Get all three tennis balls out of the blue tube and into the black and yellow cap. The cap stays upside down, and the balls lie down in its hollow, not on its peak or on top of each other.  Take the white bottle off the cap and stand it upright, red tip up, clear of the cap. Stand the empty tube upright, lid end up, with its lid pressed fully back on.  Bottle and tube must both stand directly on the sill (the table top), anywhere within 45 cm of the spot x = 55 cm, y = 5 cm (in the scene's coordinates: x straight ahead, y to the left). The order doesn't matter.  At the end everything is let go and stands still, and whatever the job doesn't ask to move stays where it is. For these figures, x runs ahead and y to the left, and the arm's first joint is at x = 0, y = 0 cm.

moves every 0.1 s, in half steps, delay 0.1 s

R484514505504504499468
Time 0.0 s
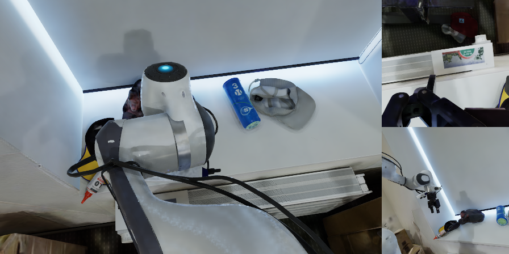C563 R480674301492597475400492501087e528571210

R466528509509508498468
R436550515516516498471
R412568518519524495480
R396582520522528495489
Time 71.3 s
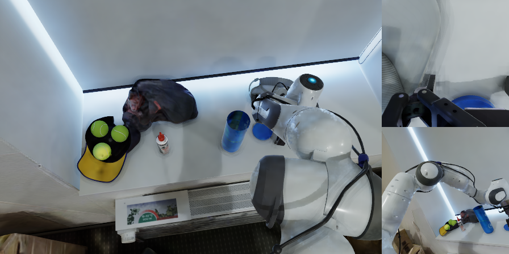C563 R583749369501600500483500401087e550616278

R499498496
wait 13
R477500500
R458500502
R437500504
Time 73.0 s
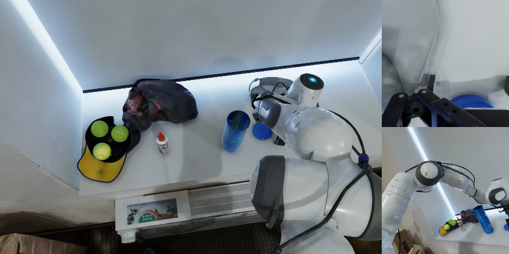C563 R581749369500600500483500401087e549615278

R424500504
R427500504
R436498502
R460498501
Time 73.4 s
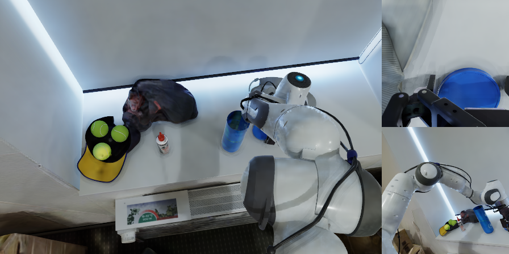C563 R570749370500600499486499401087e546615278

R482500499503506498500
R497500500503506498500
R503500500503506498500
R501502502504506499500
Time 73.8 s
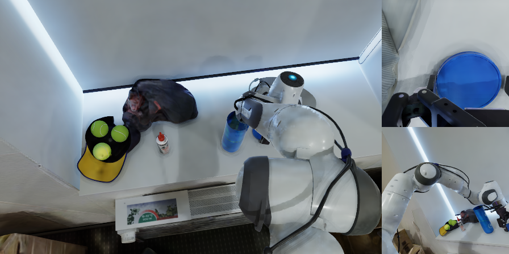C563 R568749370499600498486498401087e544614278

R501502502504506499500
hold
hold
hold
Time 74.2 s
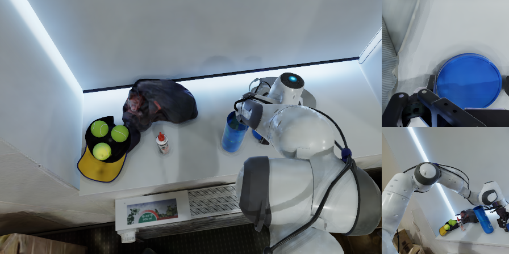C563 R568749370500600500483500401087e544614278

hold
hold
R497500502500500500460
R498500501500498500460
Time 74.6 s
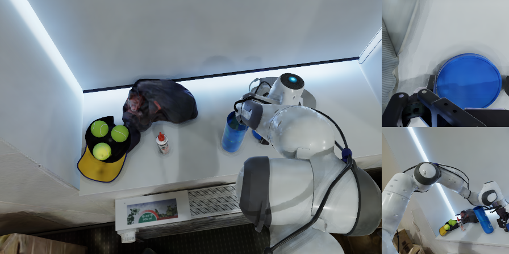C563 R568749370500600500483500402085e544613278

R498500501500498500460
R500500500500498500460
R502500499500500500460
R503500500500500500460
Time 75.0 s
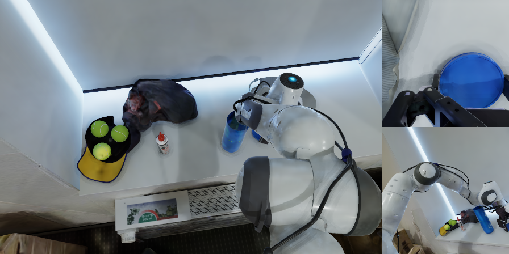C563 R568749370500600500483500401079e544613278

R502476499
R499452498
R493410495
R489376489
R484352482
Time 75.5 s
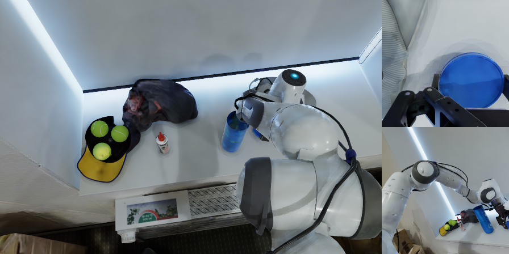C563 R568740372500600502483502402079e544608275

R481338476494498499490
R482336474493500498490
R481338472493500498490
R481344472495500497490
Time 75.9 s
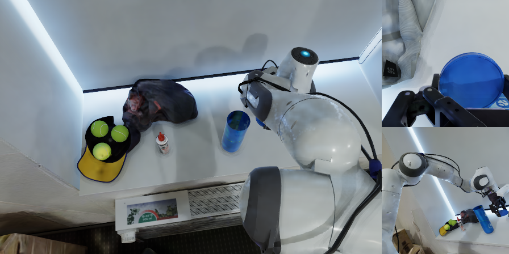C563 R565715371499600502483502401079e542597266

R483346472495500497490
R466362466495502497490
R448376460495502497490
R419426449495502497490
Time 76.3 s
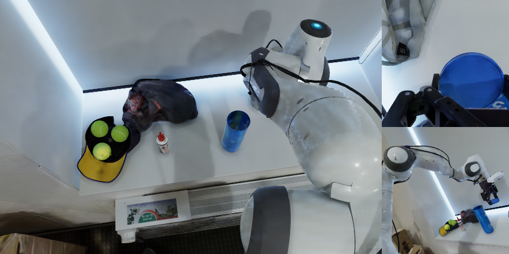C563 R561693369499600502484502401079e540588256

R397470441495502497490
R389512437495500497490
R389534437495500497490
R413536451
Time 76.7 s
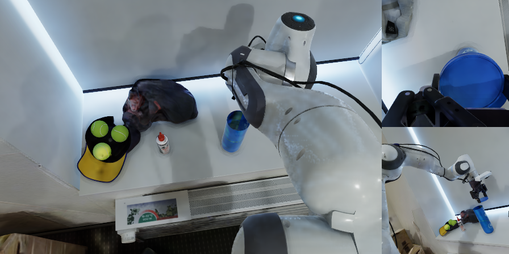C563 R545690361499600500484500401079e536583249

R435528462
R467514478
R489502489
R502496496
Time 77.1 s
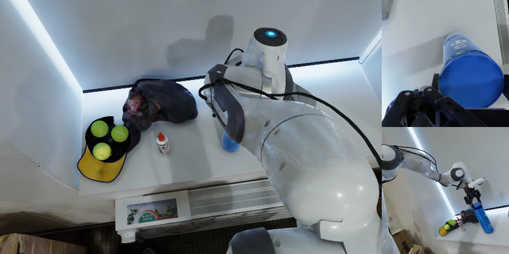C563 R536694357499600499484499401079e533581247

R504494499
R503496500
hold
hold
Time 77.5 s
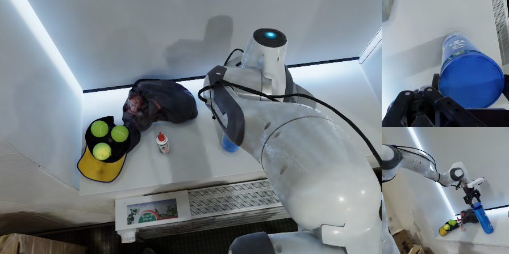C563 R537693356500600500483500401079e533581246

hold
hold
hold
hold
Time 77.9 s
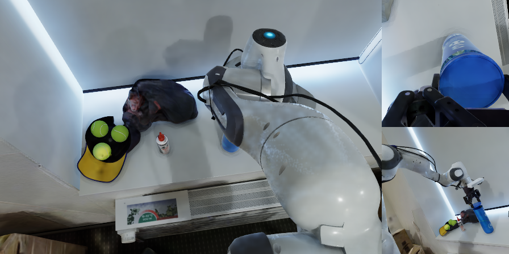C563 R536693356500600500483500401079e533581246

hold
R498508501
R497514502
R495518504
R495520504
R498522504
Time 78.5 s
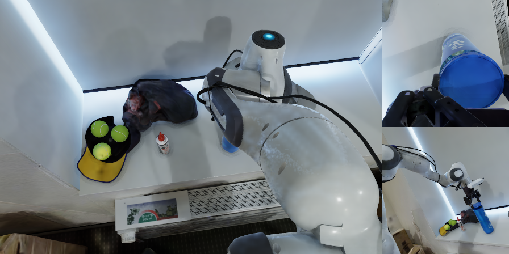C563 R536695356500600500483500401079e533581246

R499524506
R499524506
R499524506
R498524507
